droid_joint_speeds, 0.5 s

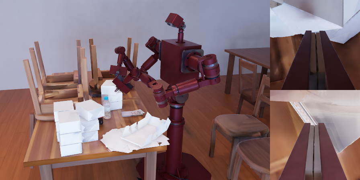R joints 127 -66 -71 -109 43 136 -57, 360 -405 179, 27 27 -92, 87 -47 12, 0. L joints 19 107 -3 -72 -50 47 34, 424 -188 196, 28 -70 -66, -66 36 -66, 0. Camera 949 1677 903, -32 -88 -34, -94 34 0

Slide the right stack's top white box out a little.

[0.03, 0.06, -0.12, 0.03, 0.12, -0.07, 0.14, 1.00, -0.03, 0.06, 0.05, 0.31, -0.33, -0.23, 0.32, 1.00]
